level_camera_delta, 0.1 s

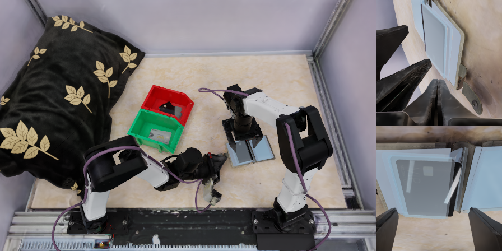R 168 908 426, 7 100 1, 97 -7 23, 68. L 91 907 370, 88 43 20, -41 91 -10, 0. Camera 953, -4 87 49, 100 4 0

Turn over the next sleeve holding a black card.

R497519502500501498499 L500500500500500500500
